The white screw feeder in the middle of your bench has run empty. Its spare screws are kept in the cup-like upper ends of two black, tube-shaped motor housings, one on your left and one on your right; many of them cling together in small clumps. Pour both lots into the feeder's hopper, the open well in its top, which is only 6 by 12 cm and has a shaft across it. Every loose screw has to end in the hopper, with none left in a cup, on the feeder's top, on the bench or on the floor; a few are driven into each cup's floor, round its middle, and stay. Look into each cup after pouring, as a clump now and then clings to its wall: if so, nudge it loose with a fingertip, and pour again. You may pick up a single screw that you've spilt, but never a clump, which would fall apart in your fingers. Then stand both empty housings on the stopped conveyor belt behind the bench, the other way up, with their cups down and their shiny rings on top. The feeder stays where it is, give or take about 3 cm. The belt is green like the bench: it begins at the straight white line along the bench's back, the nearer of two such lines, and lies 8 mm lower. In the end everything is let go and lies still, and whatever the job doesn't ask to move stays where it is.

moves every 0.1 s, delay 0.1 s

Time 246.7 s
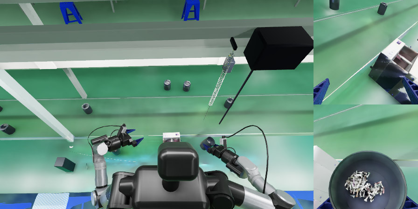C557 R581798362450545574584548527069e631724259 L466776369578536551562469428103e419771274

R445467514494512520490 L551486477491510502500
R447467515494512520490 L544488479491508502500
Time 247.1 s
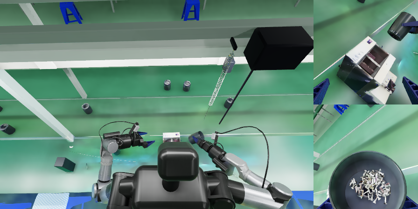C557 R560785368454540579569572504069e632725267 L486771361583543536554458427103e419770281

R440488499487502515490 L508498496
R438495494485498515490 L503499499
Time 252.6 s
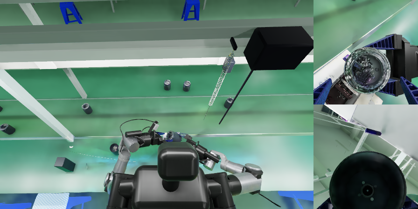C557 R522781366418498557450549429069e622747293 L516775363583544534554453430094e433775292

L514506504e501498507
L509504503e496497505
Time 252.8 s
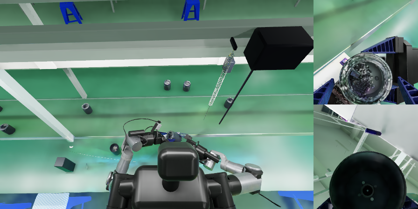C557 R522781366418498557450549429069e622747293 L520776364584544533553452430089e435775293

L503502502500500500460
L501500501500499500460
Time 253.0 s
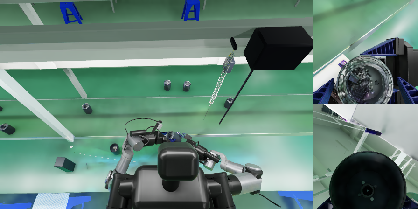C557 R522781366418498557450549429069e622747293 L521777365584544533553452430081e434775294

L500500501500499500472
L500500500500500500478
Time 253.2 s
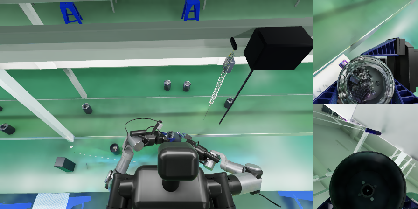C557 R522781366418498557450549429069e622747293 L521777365583544533553452430069e434775294

L500500500500500500478
L500500500500500500478
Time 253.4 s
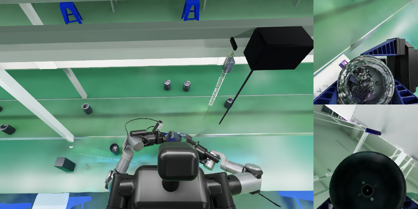C557 R522781366418498557450549429069e622747293 L521777365583544533553452430069e434775294

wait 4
R500500500500500500525
R500499500500500500525
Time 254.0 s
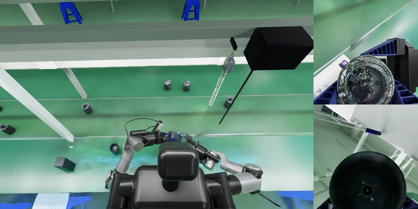C557 R522781366418498557450549429071e622747293 L521777365583544533553452430069e434775294

R500499500500500500519 L497499502499501499490
L493497504498501498490
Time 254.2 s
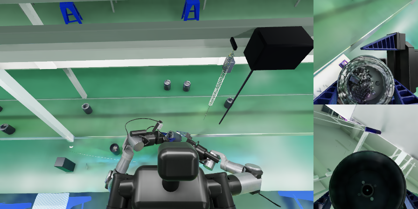C557 R521781366418498557450549429091e622747293 L521777365584544533553452430069e434775294

R500498500 L482494512497502495490
R500497500 L475491515496505493490
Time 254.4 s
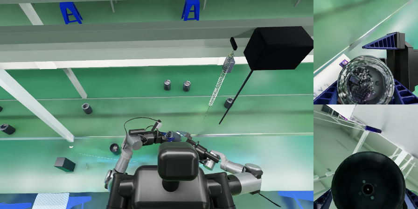C557 R521781366418498557450549429093e622747293 L519776365585542530550449430069e433774295

R501497500 L470492520495504494490e485488516
R501498500 L472492520494504493490
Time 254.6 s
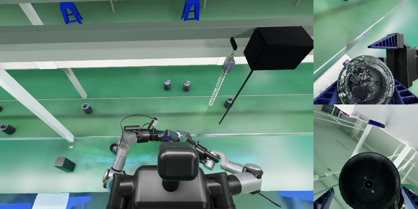C557 R521780366418498557450549429093e622746293 L514774368589539525544444430069e430772298

L480494515496502495490
R500499500 L487496510497501497490
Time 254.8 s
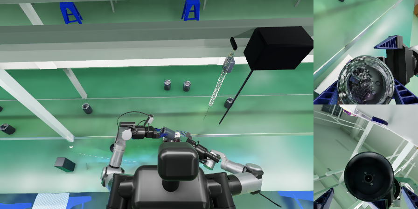C557 R521779366418498557450549429093e622746293 L509773372591535521540440431069e428770301

L495497503
L498499503
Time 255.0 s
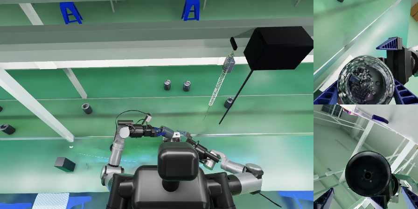C557 R521779366418498557450549429093e622746293 L507772373592534520538438432069e427769302

hold
hold
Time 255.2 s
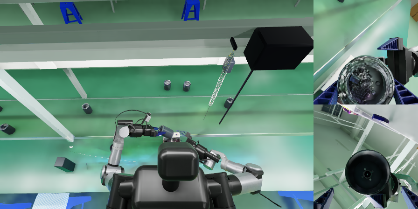C557 R521779366418498557450549429093e622746293 L506772373592534520538437432069e427769302

hold
R503499499503499499500 L495500501500498503490
R505497498505499497500 L490502503500497505490
R511495496511497492500 L478504506500494511490
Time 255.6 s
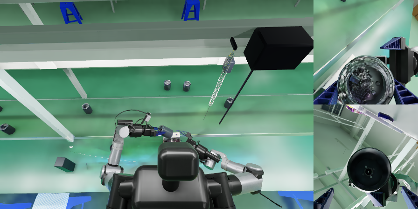C557 R522779366417497556451551430093e623745293 L505772374591536521540438433069e426768302

R515492493516495489500 L467506508499491517490
R520492494520494487500 L460507511499489521490
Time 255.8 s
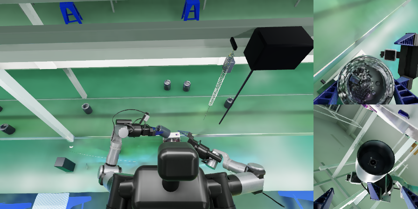C557 R525778365416497554456561434093e624742293 L499774375585545525550441436069e422766303

R521491493522493486500 L458508514499488523490
R520493496523493485500 L465516519500489523490
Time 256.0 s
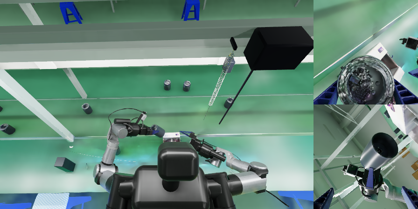C557 R529776363413497549466574443093e626738293 L490776377574559532565450443069e418762304

R516494497523493485500 L472524525500490521490
R513495499523494485500 L482535531499491519490
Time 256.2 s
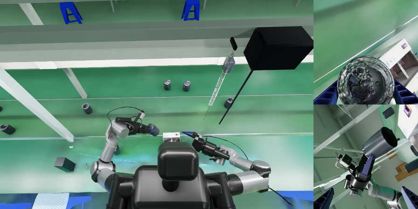C557 R533774362410499544477586455093e628734294 L483780382560571537577461449069e416758307

R512496500523494485500 L488543538499491517490
R511497500523493485500 L495547539498492516490
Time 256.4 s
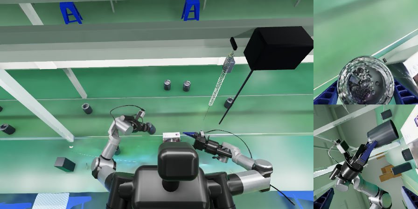C557 R535774362408501540489595470093e629731294 L478788389547578541585472455069e418757311

R511497500523493485500 L495548540498491516490
R511497500523493485505 L496546539498492515490
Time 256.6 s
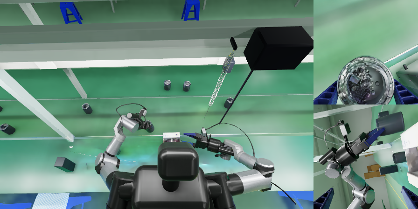C557 R538773361407505535500599487093e629729295 L476798398534584542591482461069e423756317

R511497500522493485505 L495545536498493514490
R511497500522493485500 L496537526499494510490
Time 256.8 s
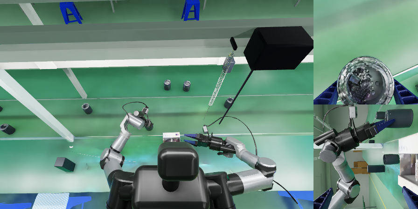C557 R540773361406509532511599505096e630726295 L475808406523588542594492467069e430755322

R511497499523493485500 L497531517499496507490
R510496499523493485500 L498523509500498504490
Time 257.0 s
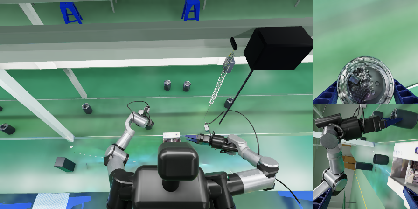C557 R543773361405514529521595523097e631722295 L474815411515589542596498471069e435754325

R510497499523493485500 L500516503
R510497499523493486500 L500510500
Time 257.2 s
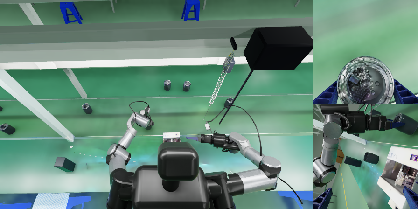C557 R545772361406520527530587541097e631719294 L474819413513589543596500472069e438754326

R511498499522493486500 L500507499
R511498499522493485506 L500504499
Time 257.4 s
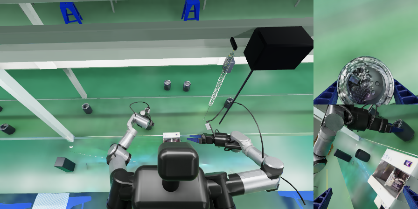C557 R547771361407524526535575557097e632715293 L474821413513590543596500472069e438755326

R510498498522493485506 L500502499
R509498498520494487500
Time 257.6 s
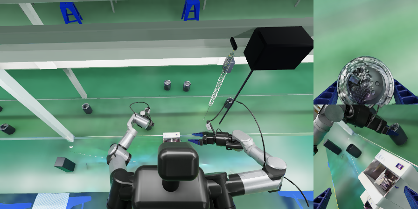C557 R550771361408530526539559570101e633712292 L474821412513590543596500472069e438755326

R508498498518495488500
R505499498512496492500
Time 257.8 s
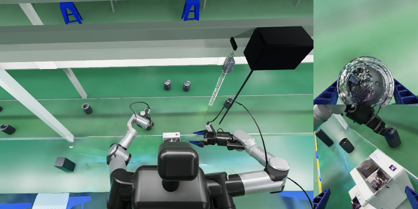C557 R552771361410534527541544580102e633708290 L474821412513590543596500472069e438755326

R503500498506498495500
R502501499503499497500
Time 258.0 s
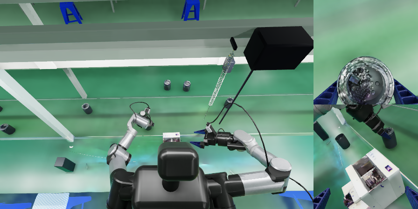C557 R553770361411537528541536584102e633706289 L474821412513590543596500472069e438755326

hold
hold
